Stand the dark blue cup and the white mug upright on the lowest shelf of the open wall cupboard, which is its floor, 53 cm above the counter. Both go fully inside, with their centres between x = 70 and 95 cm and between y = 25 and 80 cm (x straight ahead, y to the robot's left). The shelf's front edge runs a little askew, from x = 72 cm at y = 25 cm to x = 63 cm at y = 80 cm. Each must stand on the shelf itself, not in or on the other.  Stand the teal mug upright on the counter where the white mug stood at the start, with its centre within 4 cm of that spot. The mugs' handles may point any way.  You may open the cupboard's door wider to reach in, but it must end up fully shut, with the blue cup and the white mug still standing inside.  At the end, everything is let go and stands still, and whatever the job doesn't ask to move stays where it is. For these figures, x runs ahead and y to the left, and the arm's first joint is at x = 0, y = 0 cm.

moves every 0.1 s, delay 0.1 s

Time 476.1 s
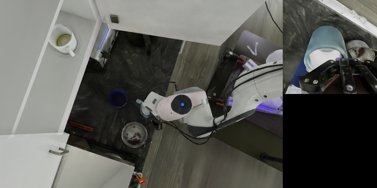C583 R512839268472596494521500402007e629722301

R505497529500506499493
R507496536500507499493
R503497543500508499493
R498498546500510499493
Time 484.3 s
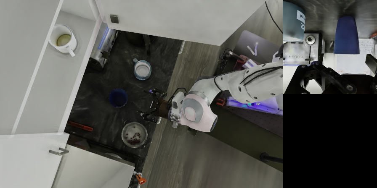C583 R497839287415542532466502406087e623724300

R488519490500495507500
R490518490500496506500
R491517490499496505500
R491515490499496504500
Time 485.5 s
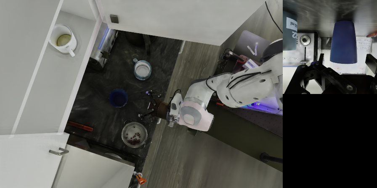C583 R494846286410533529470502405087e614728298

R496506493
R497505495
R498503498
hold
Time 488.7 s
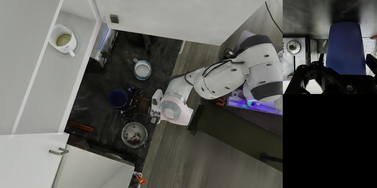C583 R473854289409531527471498404087e597739305

R496505502
R496506502
R496506502
R497505502
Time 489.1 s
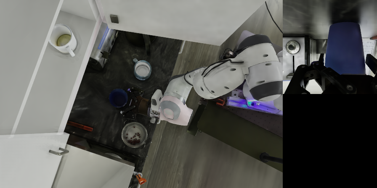C583 R473854290409532527471500404087e596739305

R498503501
hold
hold
R501499499
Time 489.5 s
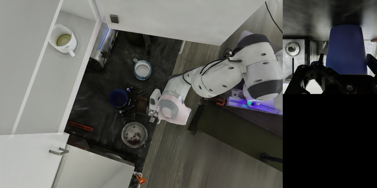C583 R472855290410533527471500404087e595740306

R502499499
hold
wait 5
R502499501500500500460
R502499501500500500460
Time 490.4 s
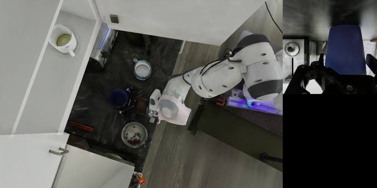C583 R472855290409533527472500404086e595740306

R502499501500500500460
R502499501500500500460
R502499501500500500460
R502499501500500500460
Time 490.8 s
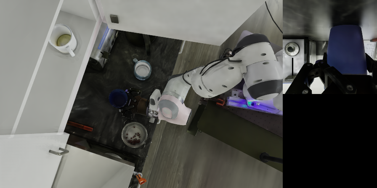C583 R472855290409533527472500404074e595740306

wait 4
R502489502
R502479503
R506457502
R510437501
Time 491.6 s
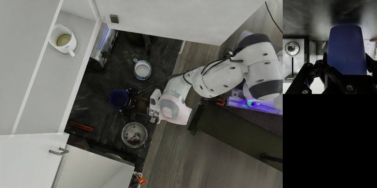C583 R473852289409533526473500404074e598738306

R510445501
R509460501
R506481502
R503496503
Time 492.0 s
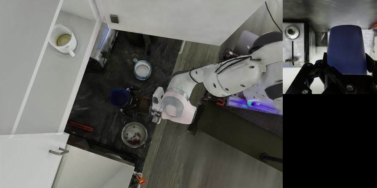C583 R475838289409532525474500404074e606732305

R499501502
R497500501
R496498500
R495498500
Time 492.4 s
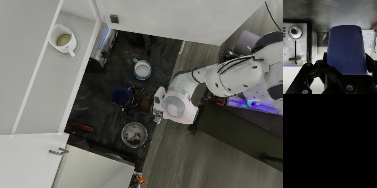C583 R476839290410534526472500404074e607731305

R495498500
R495498499
R496499499
R497501499
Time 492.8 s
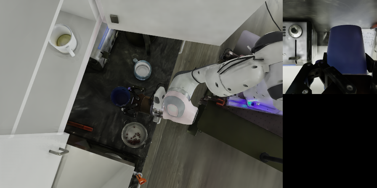C583 R475838290409533527472500404074e607731305

R498502499
R499503500
R499503500
R503480496
R507456492
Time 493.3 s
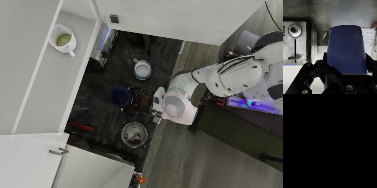C583 R475838290410533527471500404074e609730305

R507433489500500498490
R509416489499500498490
R510430493
R510430495499500499490
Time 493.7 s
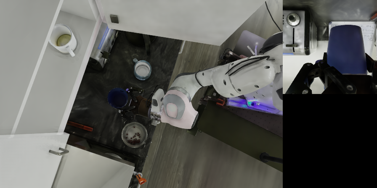C583 R474820286411535529470500405074e616727304

R510433497
R508428497499500498490
R506419496
R508415497499497499490
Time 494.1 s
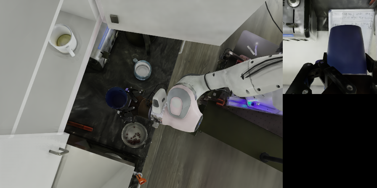C583 R474801285412538530468501405074e626723302

R509414498500496500490
R510414500500494501490
R509415500500493501490
R504417501500491502490
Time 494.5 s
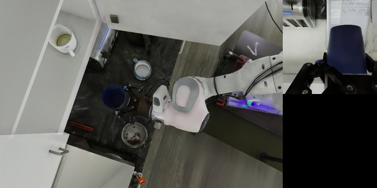C583 R474776283412539526472501404074e635721302

R499417502500491502490
R491419502500491503490
R486420501500492503490
R481421497500493504490
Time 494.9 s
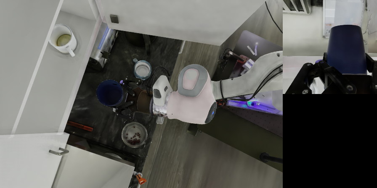C583 R472753284410539519479501402074e639720302

R478422493500493505490
R469427490500493505490
R460432491500494505490
R452448493500495504490
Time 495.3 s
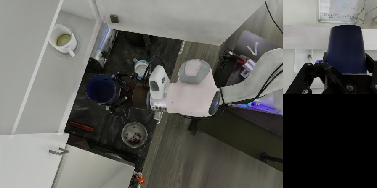C583 R466730283407535513486500401074e635721303

R447460495500497503490
R445470497500497502490
R457479497
R456486498
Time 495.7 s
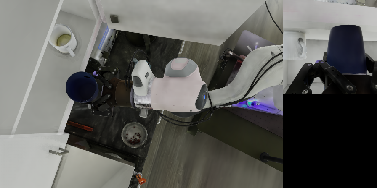C583 R453721283407534510489501401074e623724304

R455491499
R451494499
R462494498
R462495497
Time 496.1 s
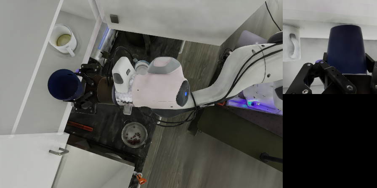C583 R441721284407534510489501401074e611729304

R466495497
R468494497
R471494496
R475494496
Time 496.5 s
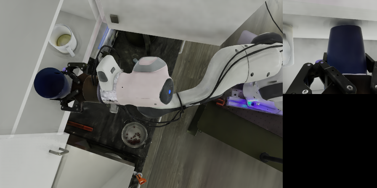C583 R433722285407534510489500401074e601736305

R479494495
R484493494
R490495493
R494498493
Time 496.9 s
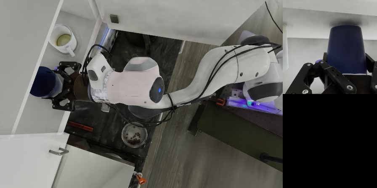C583 R427723286407534510489500401074e595740304

R497501493
R499502493
R500502493
R500502493
R500502493
R500502493
R500502493
R500502494
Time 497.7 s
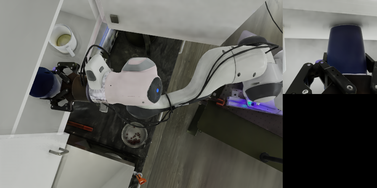C583 R427723285406534509490500400074e594741304

R500502496
R500502499
hold
hold
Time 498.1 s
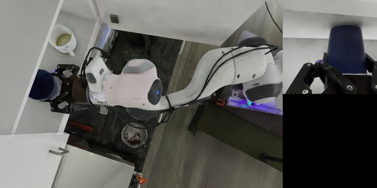C583 R427723284406533509490500400074e594741304

R501502501
R501502501
R501502501
R501502501
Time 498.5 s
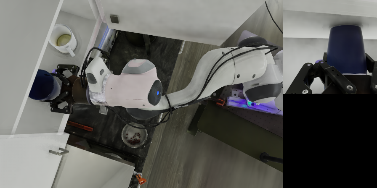C583 R427723284406532510490500401074e594741304

R501502501
R501502501
R501502501
R501502501500500500514
R501502501500500500513
R501502501500501500513
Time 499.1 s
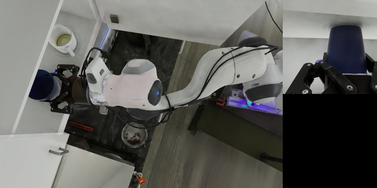C583 R426724284406532509490500401079e594741304

R501500501500501500509
R502490501
R503485500
R502486500
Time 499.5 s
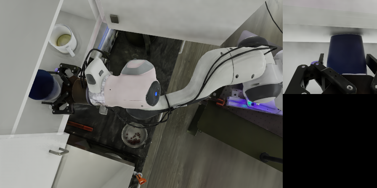C583 R427726284406534510489500401087e594741304

R501490500
R499496500
R498499500
R497501500
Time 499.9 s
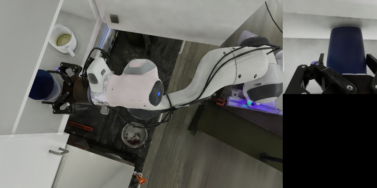C583 R427724284406532510489500401087e595740304

R512499498
R527498496
R542498494
R542500496
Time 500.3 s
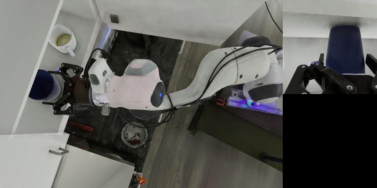C583 R430722283405531510489499401087e599737304

R549502499
R553504500
R556505500
R547507500
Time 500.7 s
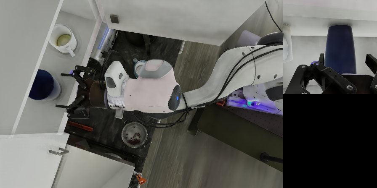C583 R442720281406531510489499401087e610730304

R549506503501501498500
R551505504501502497500
R555504505500503497500
R548504505500502498500
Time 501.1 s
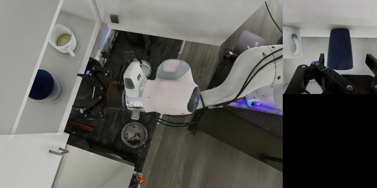C583 R454719281406532512487499401087e623724303

R550503506500503497500
R552502506500504497500
R555501506500505496500
R547501504500505497500
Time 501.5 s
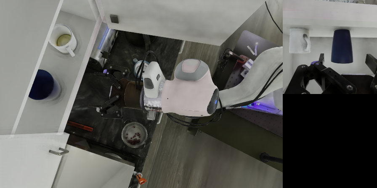C583 R466717283407533515484500401087e635721303

R549501504500505496500
R550502503499504496500
R554502503499504496500
R546504500499503496500
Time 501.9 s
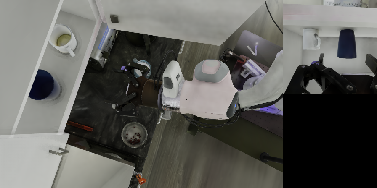C583 R478714286408534521478500402087e647720302

R549505502499503496500
R550507504498503496500
R553507507498503496500
R546507505498502497500
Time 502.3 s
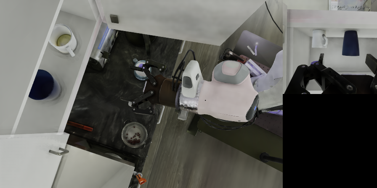C583 R490713288410535525473501404087e658720301

R548508506498502497500
R549509506498501497500
R553509507499501496500
R545508504499500497500
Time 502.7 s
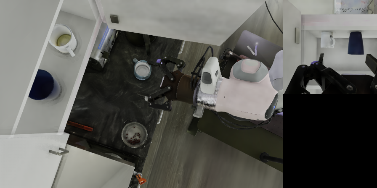C583 R502712292411536528470500405087e669722302

R548507503499500497500
R549507502500500497500
R553507502500500496500
R545507499500499496500
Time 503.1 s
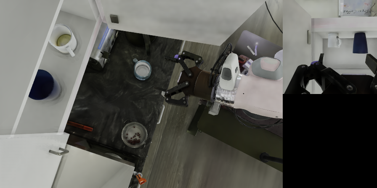C583 R514711296412536531466499406087e679725303

R547505498501498497500
R549505498501498497500
R552504498501498497500
R545505497501498497500
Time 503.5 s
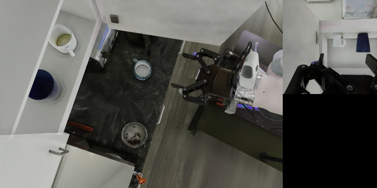C583 R526710297413536533464499407087e689730305

R547504496501498497500
R548504496501498497500
R551503497501498497500
R543504495501497497500
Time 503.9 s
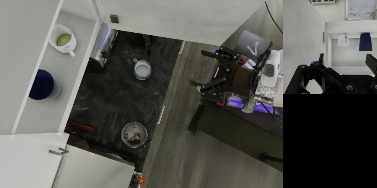C583 R538708299414536535461498408087e698735308

R544506498501497497500
R546507501501496497500
R549508504501496497500
R541508502501496497500
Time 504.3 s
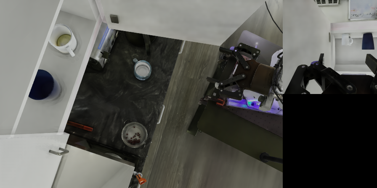C583 R550706302414536537460498408087e705742311

R540511507502495498500
R538514512502494498500
R539516518502494498500
R533515513502494498500
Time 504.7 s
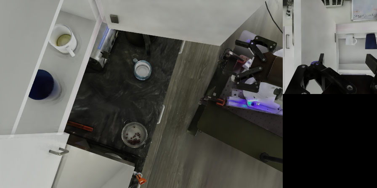C583 R560707309414536537460498408087e712749315

R531513517502493498500
R528511521503493498500
R526510525503493499500
R522509520504493499500
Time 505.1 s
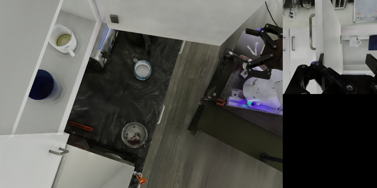C583 R568708318414537534462497407087e716757321

R518489521504493499500
R514470524504493499500
R509471516504494499500
R505477506504495499500
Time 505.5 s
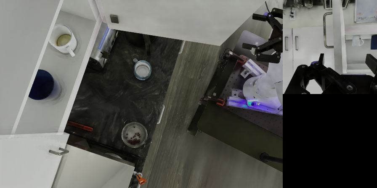C583 R572704328412537530466496406087e717760325

R500488495505496498500
R498494490505497498500
R497495490505498498500
R497495491505498498500
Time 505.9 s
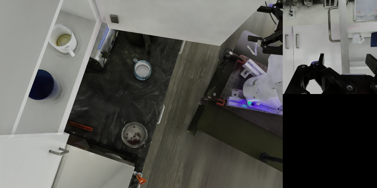C583 R573703329412537529467496406087e717760328

R497495491505498499500
R498496494503498499500
R499497497
hold
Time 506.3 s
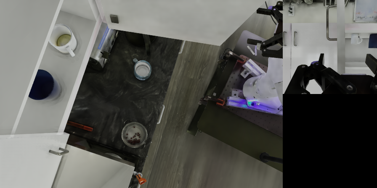C583 R572701327412537529469500405087e716759328

hold
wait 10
R486501501
R471501504
R464501505
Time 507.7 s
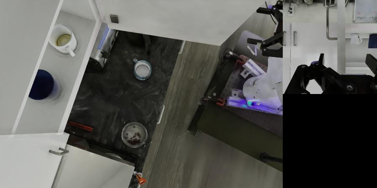C583 R571701327412538528469500405087e715757328

R457500499
R456499492
R466496479500499501500
R476494470500498502500
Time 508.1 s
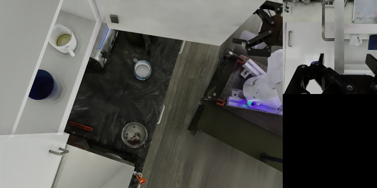C583 R560703326412539527471501404087e711752329

R483492461500497502500
R487491455499497503500
R486492449499496503500
R487493458499497502500
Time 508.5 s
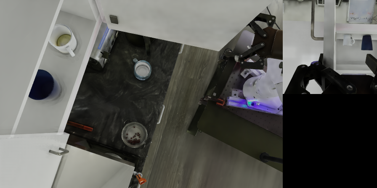C583 R557703315410538524475502403087e708749329

R484493458499497502500
R481494458498497502500
R478494454498497502500
R480494461498497502500
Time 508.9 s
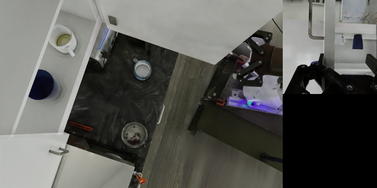C583 R554703303409537520479502402087e705746329

R477494459498497502500
R474495459498497502500
R472495455498496501500
R475495462499497501500
